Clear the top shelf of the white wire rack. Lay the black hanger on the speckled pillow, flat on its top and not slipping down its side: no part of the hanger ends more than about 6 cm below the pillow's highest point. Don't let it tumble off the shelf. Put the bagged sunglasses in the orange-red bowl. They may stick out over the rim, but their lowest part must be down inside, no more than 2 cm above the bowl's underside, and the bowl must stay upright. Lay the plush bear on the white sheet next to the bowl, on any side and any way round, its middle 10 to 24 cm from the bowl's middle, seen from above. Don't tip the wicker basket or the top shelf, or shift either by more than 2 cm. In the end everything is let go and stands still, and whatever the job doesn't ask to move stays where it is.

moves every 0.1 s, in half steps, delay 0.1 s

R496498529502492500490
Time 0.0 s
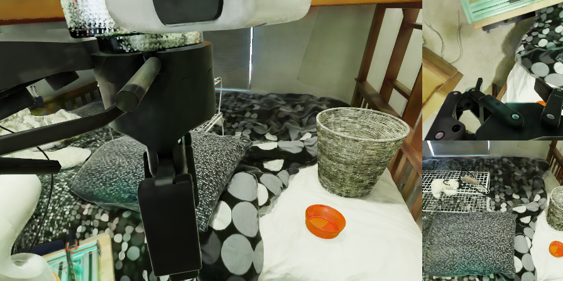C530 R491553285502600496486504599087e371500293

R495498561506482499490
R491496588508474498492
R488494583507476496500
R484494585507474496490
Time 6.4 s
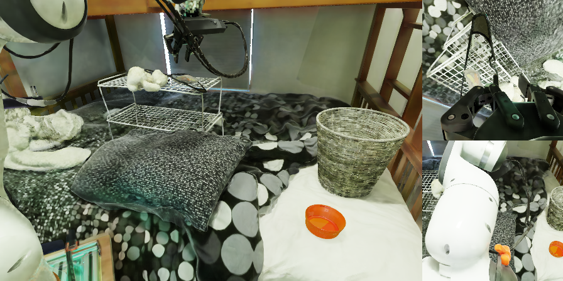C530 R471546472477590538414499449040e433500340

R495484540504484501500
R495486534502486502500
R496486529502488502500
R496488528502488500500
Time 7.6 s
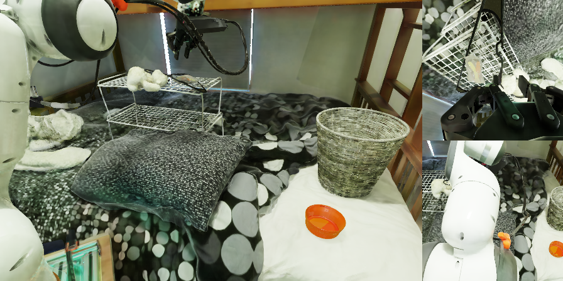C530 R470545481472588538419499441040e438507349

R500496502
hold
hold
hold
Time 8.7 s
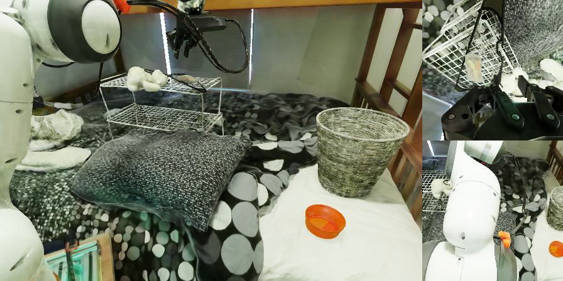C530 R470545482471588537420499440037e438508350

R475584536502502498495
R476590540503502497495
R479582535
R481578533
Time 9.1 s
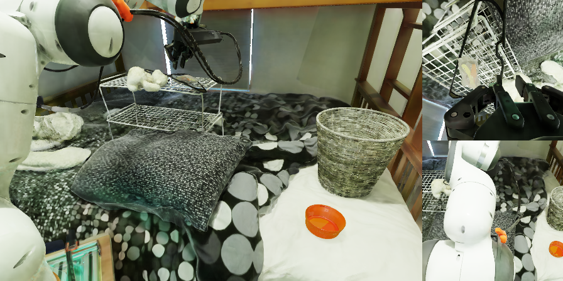C530 R465556487471589535421498439030e438509352

R482574531
R487562525
R491552523
R495536515
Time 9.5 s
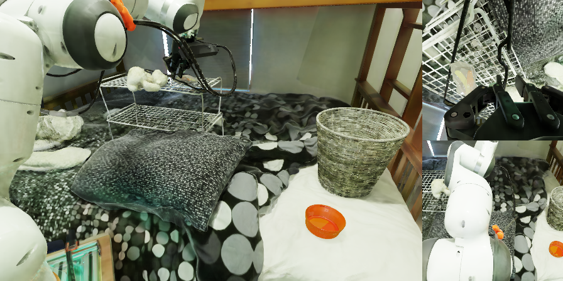C530 R462566491471589535421498439030e438511355

R498524511
R502514508
R503508505
R503506503503504497470
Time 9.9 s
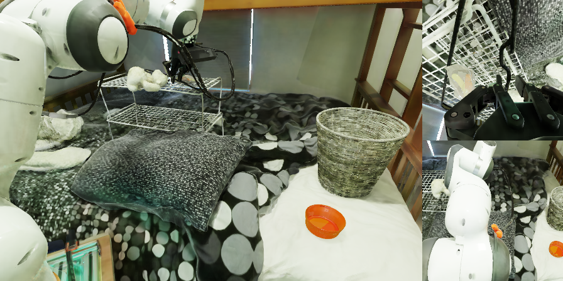C530 R461570492471589535421498439030e438512356

R505506503503504497470
R503506503503504497473
R502504502504502499484
R500502498502502500490
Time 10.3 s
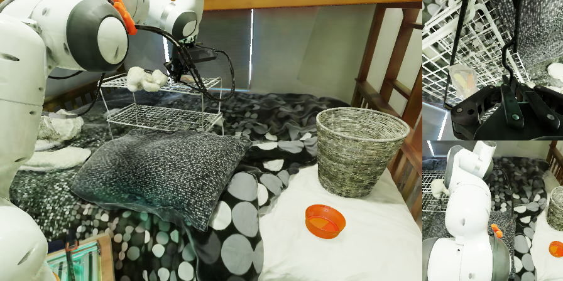C530 R462570493472589537420500440009e438512356

R499502494500500500490
R498500492500500500490
R498500492
R499500494
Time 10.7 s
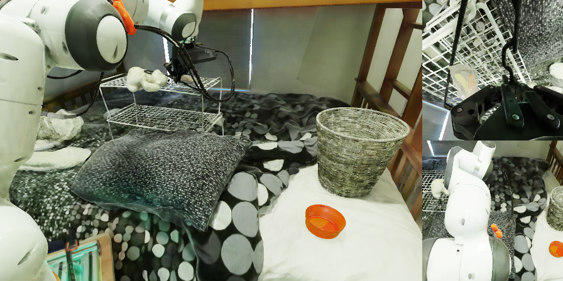C530 R462570493472588538420501440009e437512355

R499500494
hold
R508494500
R515488503
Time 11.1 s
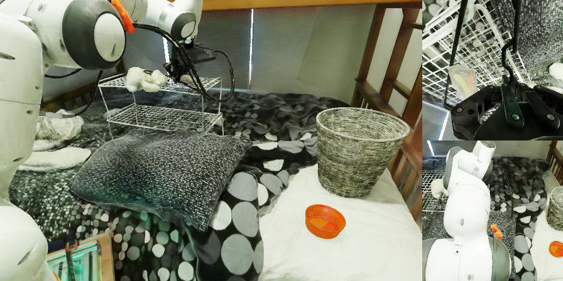C530 R461570493473589538420501440009e437511355

R517458502
R517428504
R512394487
R508372472
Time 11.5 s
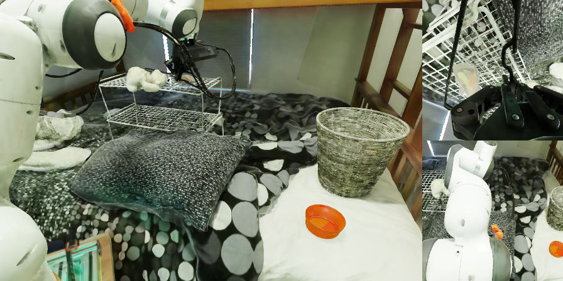C530 R463566492473588538420501440009e437511354

R505358448
R501352430
R500390445497504503490
R496432464495504503490
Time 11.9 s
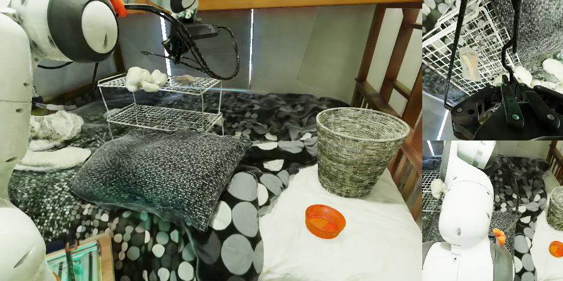C530 R464547486473588539421503439009e436507350

R495472487495504505490
R496496499495502505490
R499502504495502505490
R499500504497502505490
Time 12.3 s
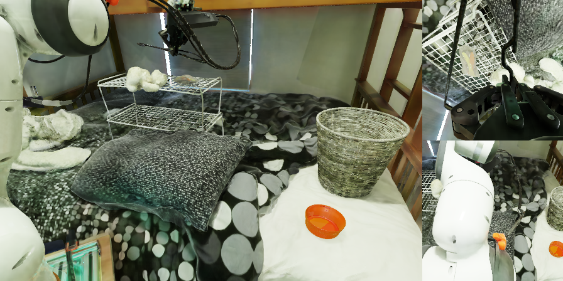C530 R464542482473588538421502439009e435505347

R499496506
R502492508
R501492506
R503494505
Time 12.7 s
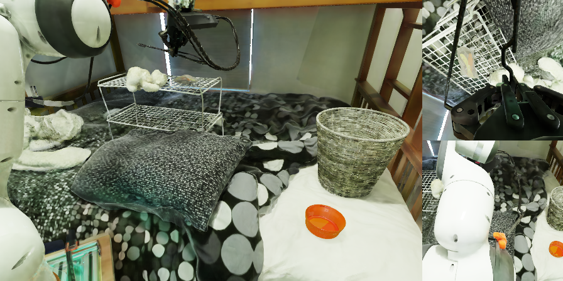C530 R463542482472589537420500440009e436505348

R501496504
hold
hold
hold
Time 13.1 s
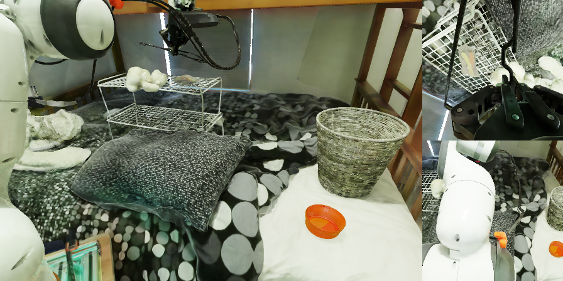C530 R464541483472588538420500440009e436506348

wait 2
R499502467501496496490
R496502437505490493490
R496502409508484490490
R494498417508486490490
R492498408512488489490
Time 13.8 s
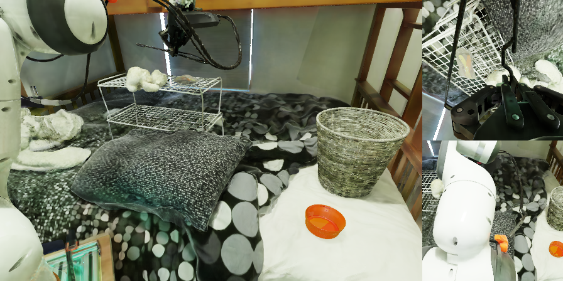C530 R464541477472589536423502436009e435503344

R489504402513486487490
R488508392515484486490
R490510410514488489490
R493510403514488489490
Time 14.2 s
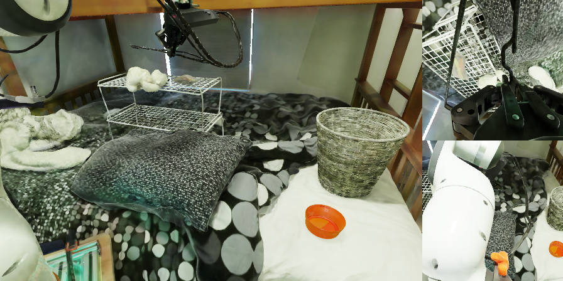C530 R463540466473589537428507431009e429496334

R494512399513486487490
R496512390515484486490
R499510412514488489490
R498510408516488488490
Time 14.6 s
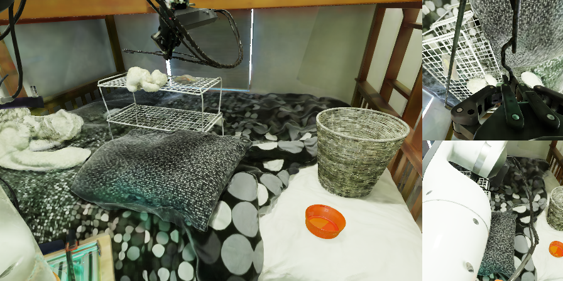C530 R462540455474589538434512426009e423491323

R499512404517488486490
R498516398517486486490
R498524390519486485490
R497532386519484485490
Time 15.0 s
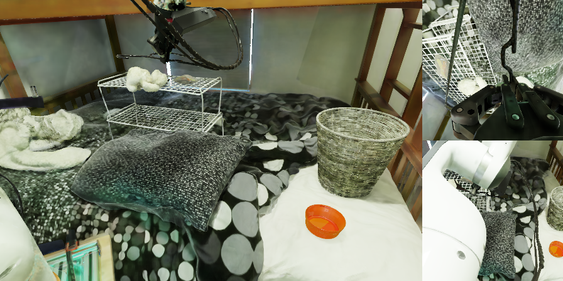C530 R461541443475588540440518422009e416489313

R499532402517488486490
R498546408517488486490
R498558415518488488490
R499554433516490490490
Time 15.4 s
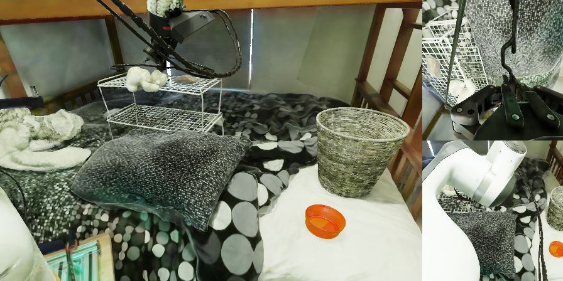C530 R460545431476588542448524418009e409489303

R501566440514492491490
R501576447514492491490
R501570457514494491491
R500580463513496493491
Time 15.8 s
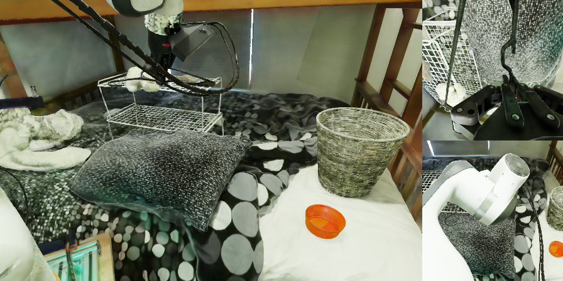C530 R460553423477587543453528416009e405489298

R500586471513496493491
R501588475513496493491
R500596482513496493491
R500598484511498495491
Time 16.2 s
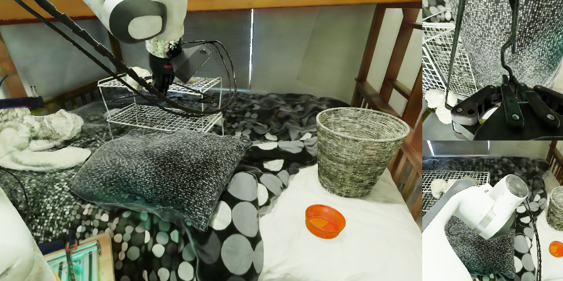C530 R460565420477587544456531416009e404489297

R501602487511498495491
R504578491509498496491
R507582492509498496491
R507586494509498494491
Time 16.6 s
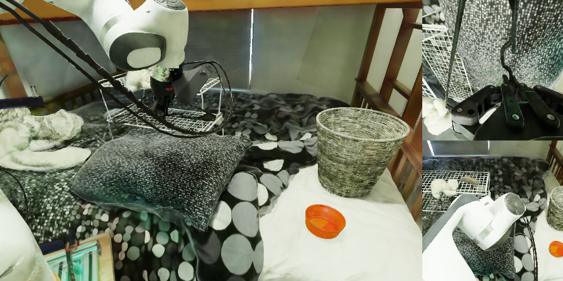C530 R459578419477586545457533416009e405489298

R507598494509498494491
R507580492507498494491
R508584492507498494491
R509586494507500494491
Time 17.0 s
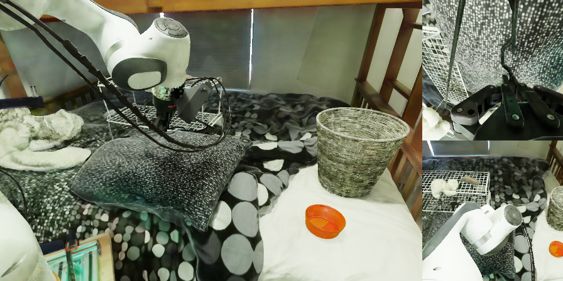C530 R459589419477586546459534415009e408489301

R510596492507500494491
R510580490507500494491
R510578488505500493491
R512570489505500493491
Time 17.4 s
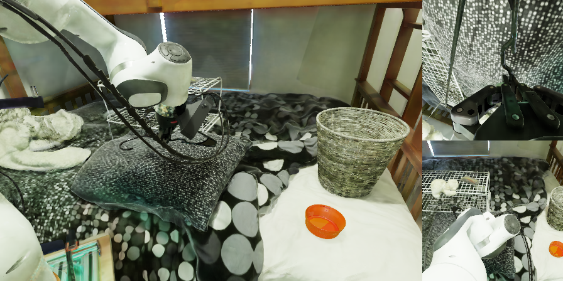C530 R459600420476585547459535416009e412488306

R510564488505500493491
R510560488505500493491
R511552485505500493491
R511544485503502493491
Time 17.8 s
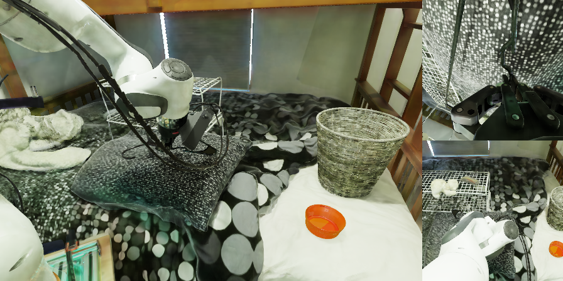C530 R459608420476585547460536416009e416489311

R513538483503502493491
R513534483503502493491
R513532483503502493491
R513530483502502491491
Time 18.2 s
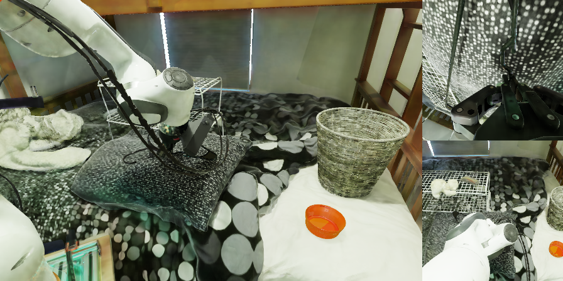C530 R459613421476584548460536416009e418489314

R513530483502502491491
R511524483502502491491
R511518483503502493491
R513514483503502493491
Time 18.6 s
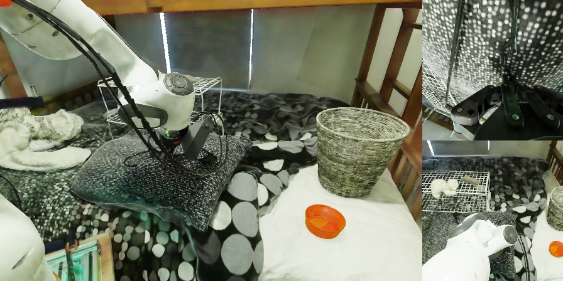C530 R459615421476584548460536416009e419489316

R513510483502502491491
R513508483502502491491
R513508483500502492491
R508508482
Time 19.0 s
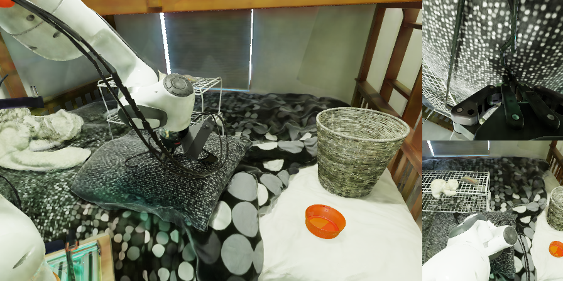C530 R459616420477584548460537416009e419490316

R503506485
R500502490
R499496496
R497496497
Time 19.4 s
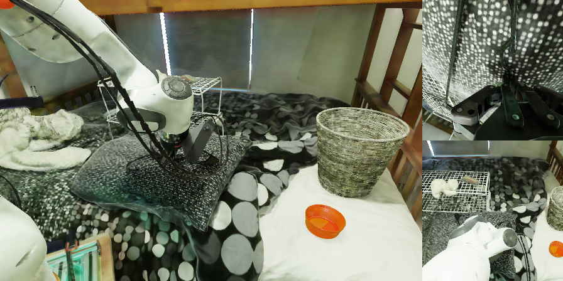C530 R460617419479585548461538416009e419490316

R497496497
R498496498
R500496500
hold
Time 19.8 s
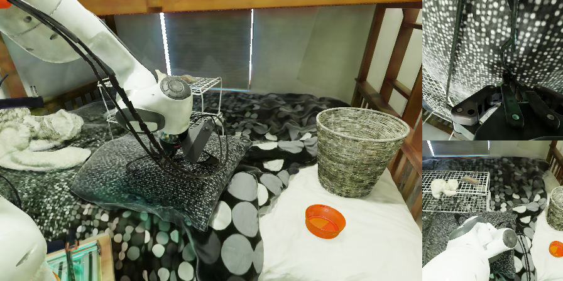C530 R460617418479585548461538416009e419489315

hold
hold
hold
hold
R500500500500500502517
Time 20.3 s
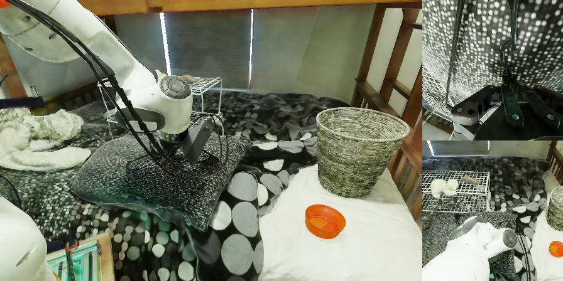C530 R460617418479585549461538416009e418489315

R500500500500500502517
R500500500500500502516
R500500500500500502507
hold
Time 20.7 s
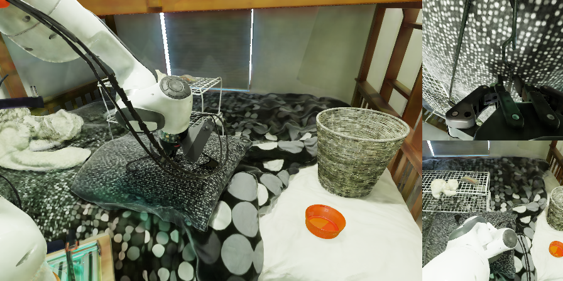C530 R460617418479585549461538416026e419489315

hold
hold
hold
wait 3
R505460497500500500514
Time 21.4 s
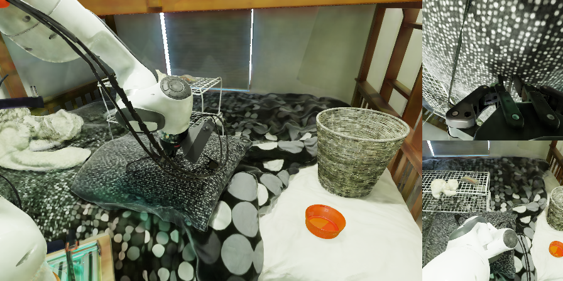C530 R460617418479585549460538416025e418489314

R510420492500500502514
R518392518501502506521
R522380546500506510511
R525388576499510515519
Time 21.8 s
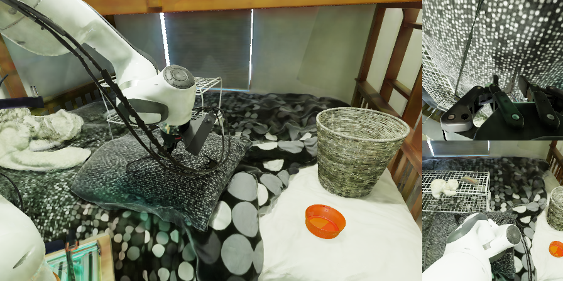C530 R461608420477583550460539417044e417489311

R528402598498510517510
R530416610496512519520
R535426619494512520511
R540434624494512520520
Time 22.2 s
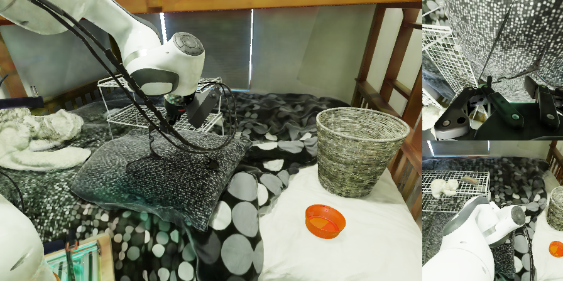C530 R463589432472579554453538420064e417489311

R541438630494510520510
R542442634493510522517
R542444636493510522508
R541456628492510520507
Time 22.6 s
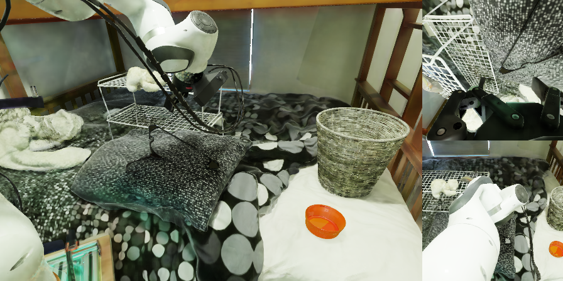C530 R467577449466575556445533423084e423491320

R539464620494510518500
R534474609493510516500
R530476608493510516500
R528476609493510516500
